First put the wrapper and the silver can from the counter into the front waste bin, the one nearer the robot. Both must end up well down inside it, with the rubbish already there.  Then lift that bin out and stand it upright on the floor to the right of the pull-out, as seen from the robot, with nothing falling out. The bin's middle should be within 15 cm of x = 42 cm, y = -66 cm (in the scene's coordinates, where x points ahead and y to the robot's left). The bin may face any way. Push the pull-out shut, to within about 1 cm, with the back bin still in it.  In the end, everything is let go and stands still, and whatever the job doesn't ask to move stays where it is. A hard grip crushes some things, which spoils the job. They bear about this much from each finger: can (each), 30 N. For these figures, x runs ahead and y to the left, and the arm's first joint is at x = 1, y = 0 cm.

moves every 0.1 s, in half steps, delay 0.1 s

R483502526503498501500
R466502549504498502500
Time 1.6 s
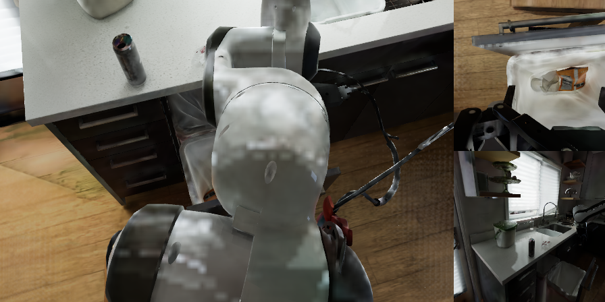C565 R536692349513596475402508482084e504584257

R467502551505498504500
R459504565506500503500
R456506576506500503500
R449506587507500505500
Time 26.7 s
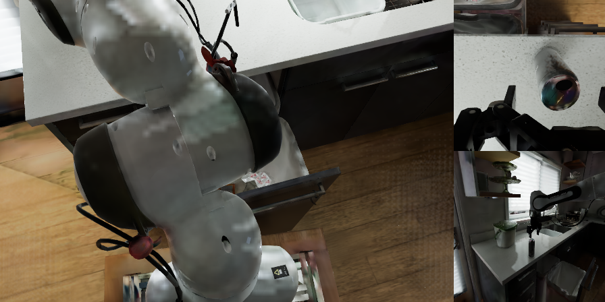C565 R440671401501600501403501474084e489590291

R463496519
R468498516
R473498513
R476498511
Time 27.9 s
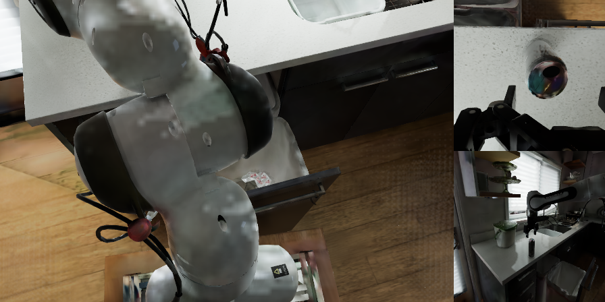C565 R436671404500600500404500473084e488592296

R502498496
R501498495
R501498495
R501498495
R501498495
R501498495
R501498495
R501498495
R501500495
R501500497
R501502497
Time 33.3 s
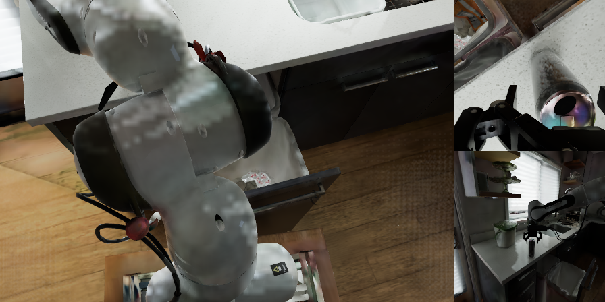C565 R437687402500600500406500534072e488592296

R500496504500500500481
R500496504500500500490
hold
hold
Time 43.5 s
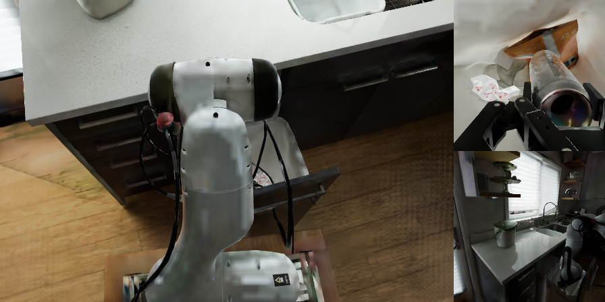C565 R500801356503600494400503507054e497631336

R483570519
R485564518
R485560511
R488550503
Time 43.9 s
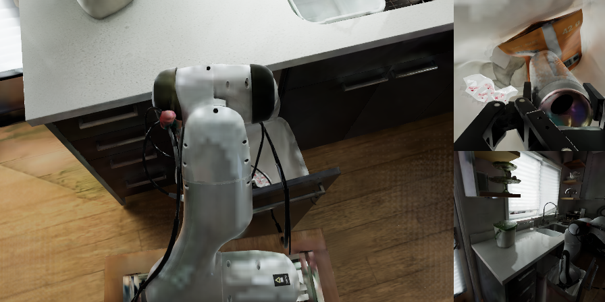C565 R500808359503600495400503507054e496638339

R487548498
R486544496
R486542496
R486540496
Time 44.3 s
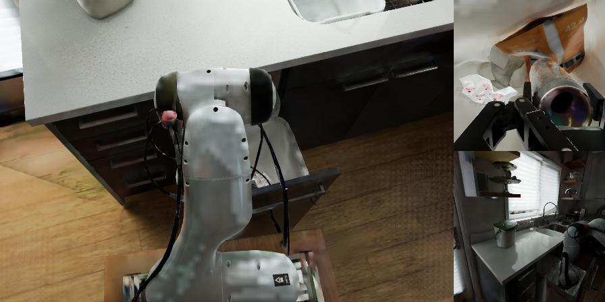C565 R500812359503600495400503507054e496643340

R486540496
R486538496
R486534496
R486528496499502503518
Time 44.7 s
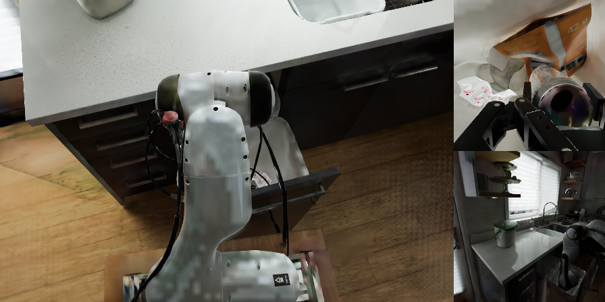C565 R500815359503600495400503507054e496646341

R486522499499502503518
R487518501500502504517
R485514506502502503508
R484510509
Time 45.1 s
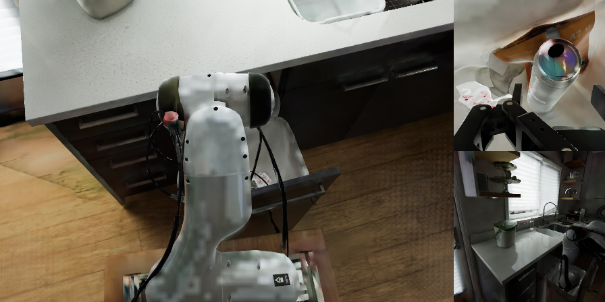C565 R500817357503600494400503507072e496648342

R486508508
R490506506
R495504503
hold
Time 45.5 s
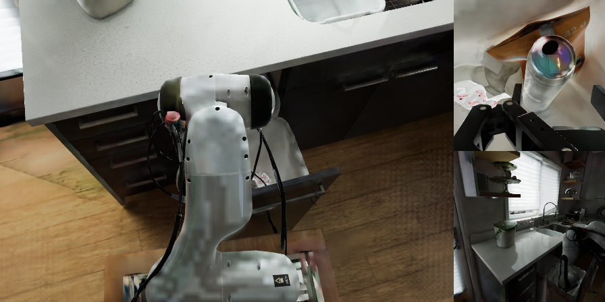C565 R498818358502600495400502507072e497649342

hold
hold
hold
hold
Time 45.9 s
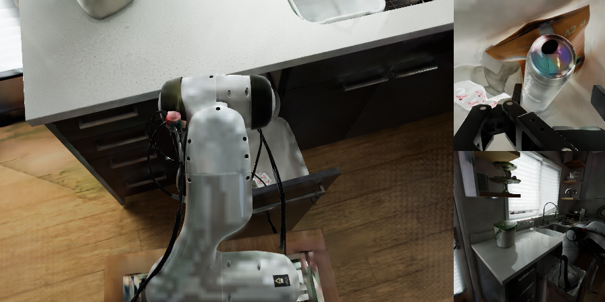C565 R498818358502600495400502508072e497649342

hold
hold
R500460500498492501500
R502422499497484499500
R503374498497476499500
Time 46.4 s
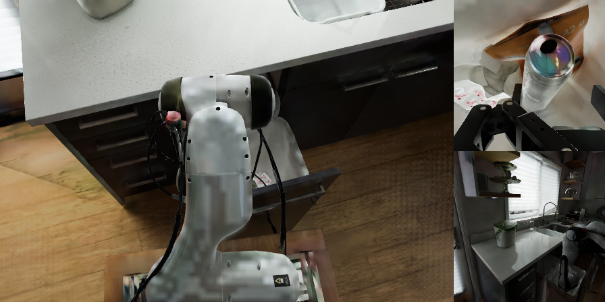C565 R497817359501600496400501506072e497646341

R507336492496468498500
R511360482494474497500
R511350475491472496500
R510344469490468494500
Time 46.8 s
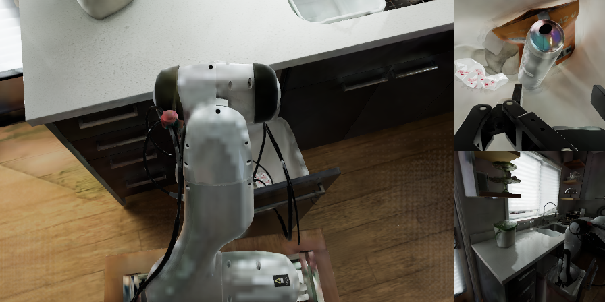C565 R497800362501600498400501495072e497631336

R501332469489464493500
R491318468490464490500
R489356469491474492500
R467360463490480490500
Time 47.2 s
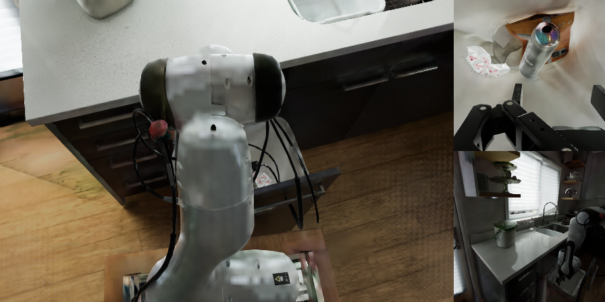C565 R496780362504600496402503481072e495614325

R450364457489482488500
R426366455486488483500
R403362456486494480500
R423394463491498484500
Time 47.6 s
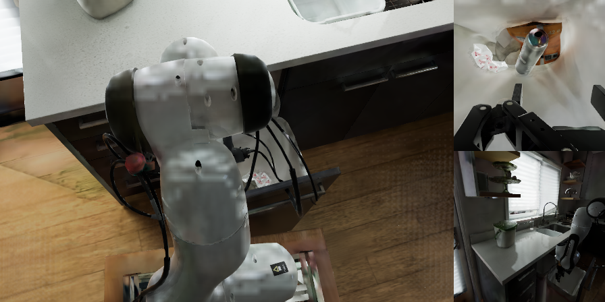C565 R487764359511599491404509474072e489601311

R457428469494500490500
R494460473497502495500
R516480479
R517488481
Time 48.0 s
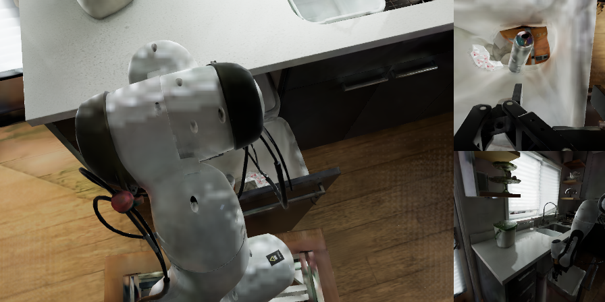C565 R480757357514598490404512474072e486596303

R508488486
R502486487
R497486490
R494488494
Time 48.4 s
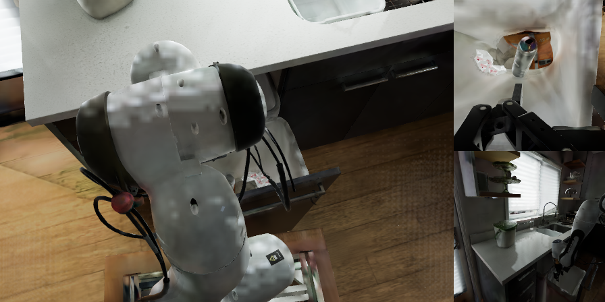C565 R482756355515598489404512474072e486595302

R496494498
hold
hold
R503504501
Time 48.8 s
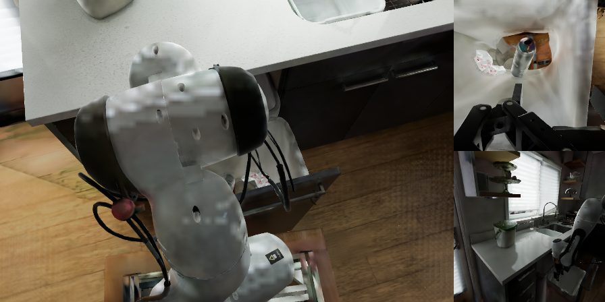C565 R481755355515598489404512474072e486594300

R501504502
R501504502
R499504503
R499504503
R499504503
R499504503
R499504503
R499504503
R499504503
R499504503
R499502503
R500502504
R499500505
R499500505
R499500505
hold
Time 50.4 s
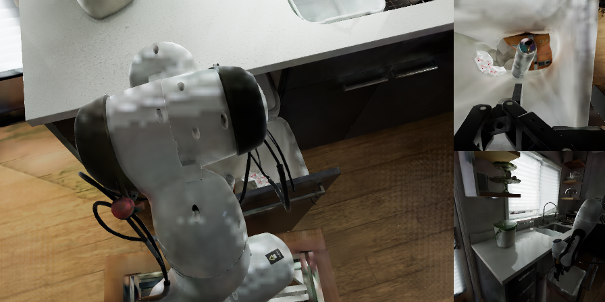C565 R481755355516598489404512474072e486595301

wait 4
R474514492
R449526483499500498500
R445528485
R443550485
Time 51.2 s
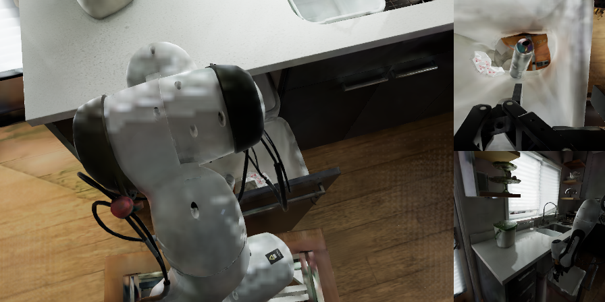C565 R477757353516598488404513474072e484596302

R448566486503498498500
R461566488
R480580489
R493588492
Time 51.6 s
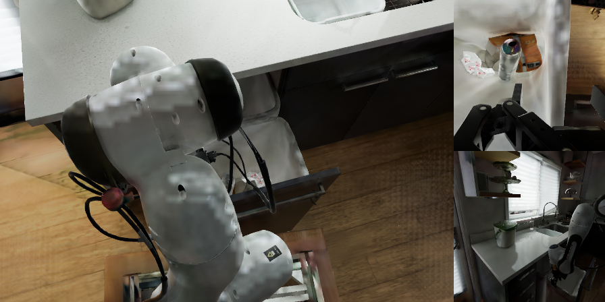C565 R471765351517598489405513473072e479601307

R502574499
R506576499
R507576500
R507572500
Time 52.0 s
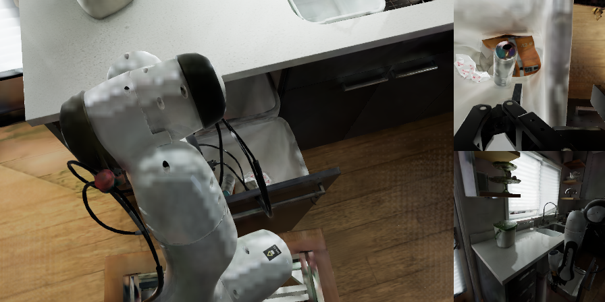C565 R472776350517598489405514473072e474608314

R509570499
R506548503500500500460
R505530504500502500460
R502512508500502500460
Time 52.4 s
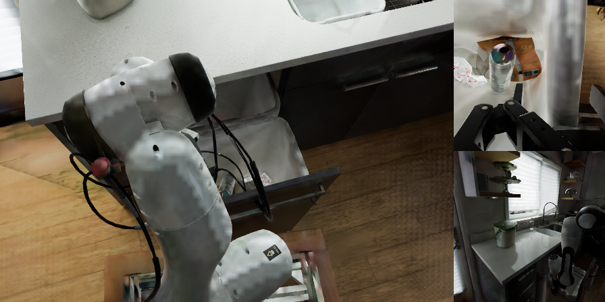C565 R473785349518598488405514473060e471615319

R500502507503502501460
R500502504501502502460
R501502502501500502460
R502502499501500502467
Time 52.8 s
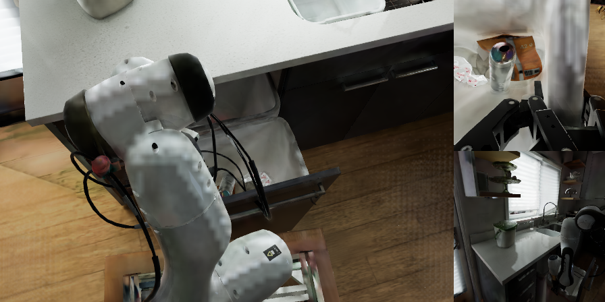C565 R473785350518598489405514473024e471616320

R502502499501500502476
R504502500500500500480
R504502500500500500480
R504502500500500500480
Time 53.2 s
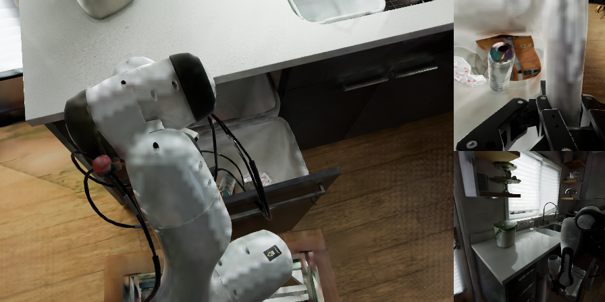C565 R473785350517598489404514474020e472614319

R504502500
R504502500
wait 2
R504480500
R504460500
R504428500
R503394498
R503354498
R506320494
R509340488
R512330481
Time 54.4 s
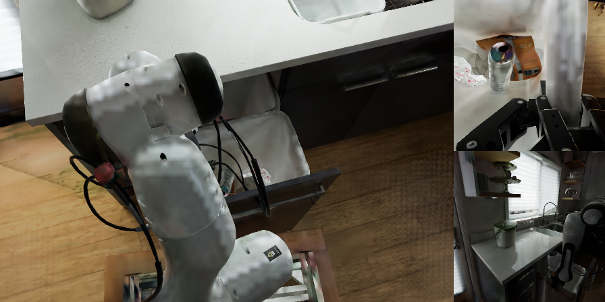C565 R471772352517598489404514475020e476607313

R515328478
R515360478
R515350478
R516340479
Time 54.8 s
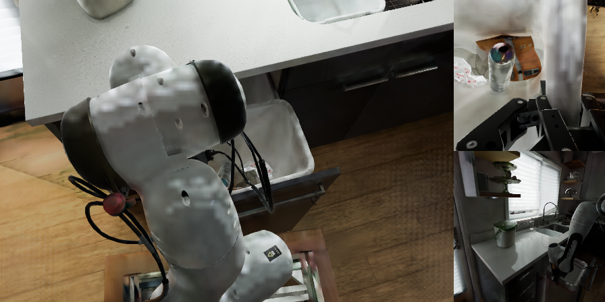C565 R471757352517598489404513476020e483596300

R514324480
R513350483
R512344484
R511382482503494501490
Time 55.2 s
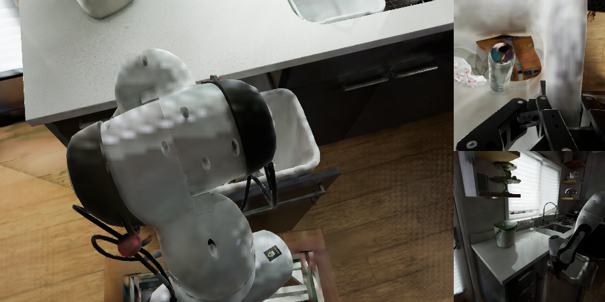C565 R472741352517598488404514476020e489589289

R511410482
R511436482
R512452484
R511458487501494497490
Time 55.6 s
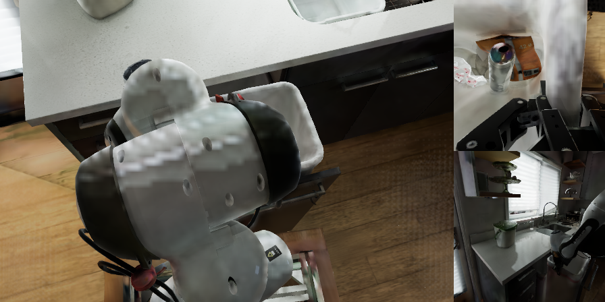C565 R472735351516598489404513476020e493586282

R508458491
R506458494
R502460499
R498468504
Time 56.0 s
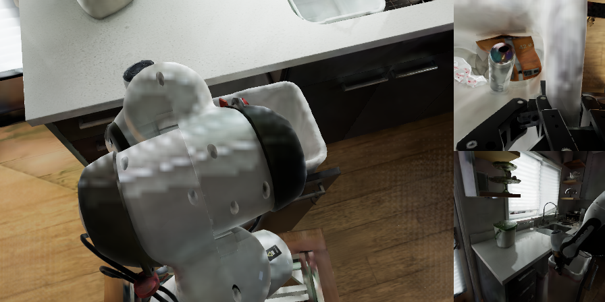C565 R474733349518598488405514474020e495586279

R494478506
R493488508
R496498505
R499506503
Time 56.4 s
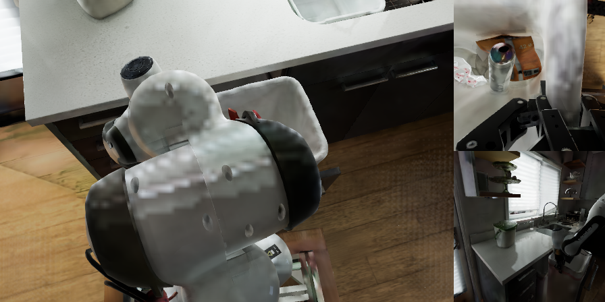C565 R473729349517598490405514473020e497585275

R501508502
R502508503
R500506504
R500506507
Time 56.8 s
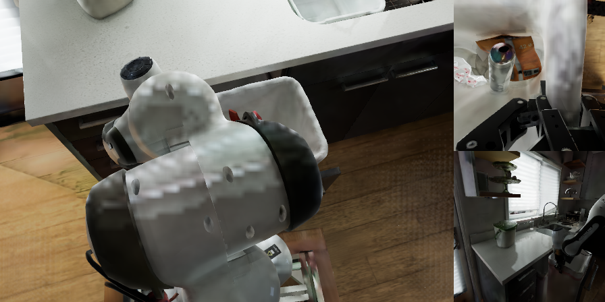C565 R473729349517598490405514473020e497585275

R500506507
R500504507
R498502508
R497500511
R496498509
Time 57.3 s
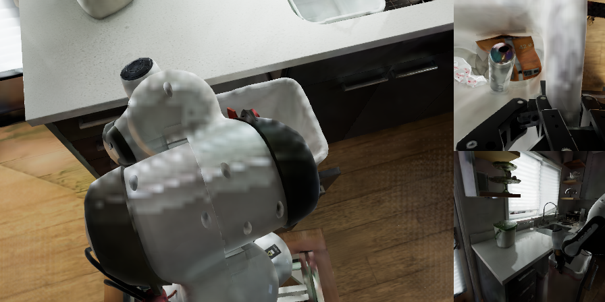C565 R473730349518598489405514473020e496585276

R497498506
R499500503
hold
hold
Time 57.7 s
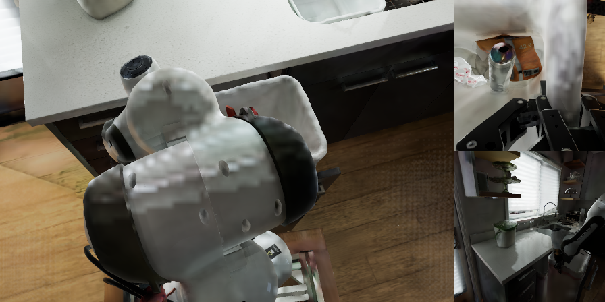C565 R473730350518598489405514473020e496585277

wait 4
R529500506
R558500513
R561500513
R577500518
R582500518
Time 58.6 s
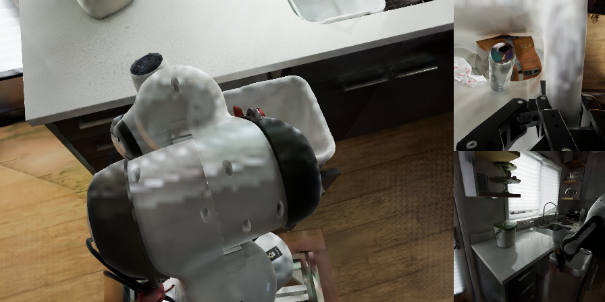C565 R481730352518598489404515475020e497585277

R588500521
R569500516
R572500516
R574500517
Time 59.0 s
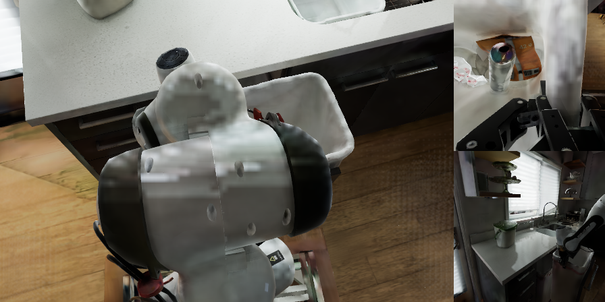C565 R493730355518598488404515475020e500585277

R582500522
R568500521
R572502525
R576500528
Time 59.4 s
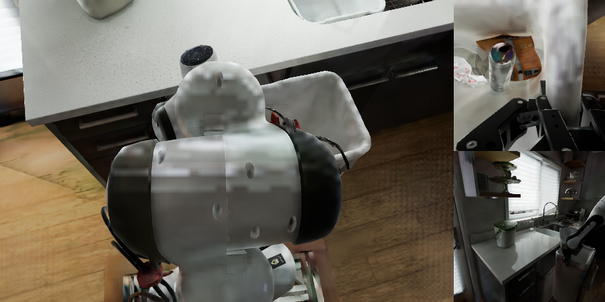C565 R504730356518598488404514475020e501585278

R586500533
R574500531
R579500533
R582502534
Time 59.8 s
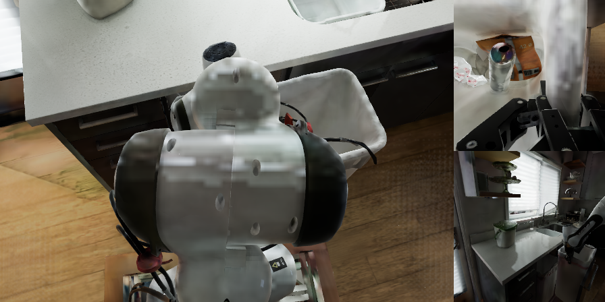C565 R515730359517598488404514475020e503586280

R591502538
R576502532
R580502535
R584502537
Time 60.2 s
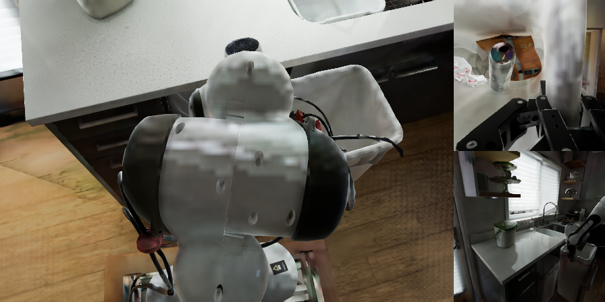C565 R526730361518598488404514474020e504586283

R592500539
R577500537
R581502536
R584502537
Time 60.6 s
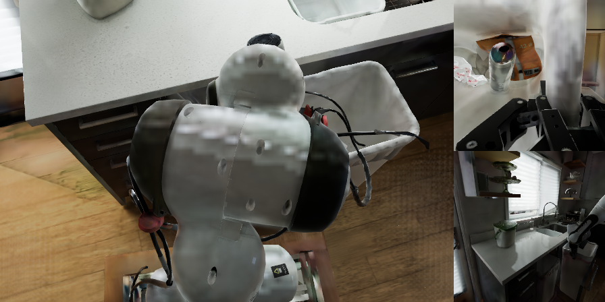C565 R538729364518598488405514474021e505588287

R595504540
R580502535
R586502538
R591502538
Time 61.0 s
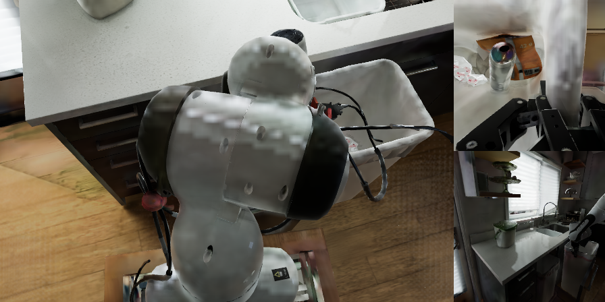C565 R548730367517598488404514474021e506589291

R601502539
R585502536
R593500537
R595500537
